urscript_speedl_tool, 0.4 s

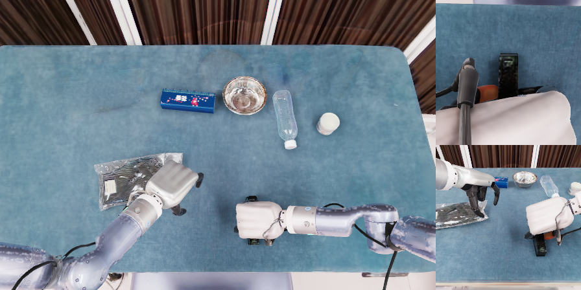R 91 809 88, 4 100 -1, -100 4 -2, 26, tips 2 94 116, -10 119 147, -15 76 83, -32 81 78, -49 78 72. L -69 738 143, 37 90 -23, 49 2 87, 59, tips 8 84 129, 24 134 145, 24 81 83, 41 86 74, 58 82 68. Camera 843, 0 94 35, 100 0 0

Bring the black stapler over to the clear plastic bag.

speedl(in_tool([0.042, 0.018, 0.000, -0.01, -0.03, -0.67]), a=5) # right
rq_move(255) # right
set_thumb([0.000, 0.000, 0.000]) # right
set_index([0.000, 0.000, 0.000]) # right
set_middle([0.000, 0.000, 0.000]) # right
set_ring([0.000, 0.000, 0.000]) # right
set_little([0.000, 0.000, 0.000]) # right
speedl(in_tool([0.000, 0.000, 0.000, 0.00, 0.00, 0.00]), a=5) # left
rq_move(97) # left
set_thumb([0.000, 0.000, 0.000]) # left
set_index([0.000, 0.000, 0.000]) # left
set_middle([0.000, 0.000, 0.000]) # left
set_ring([0.000, 0.000, 0.000]) # left
set_little([0.000, 0.000, 0.000]) # left
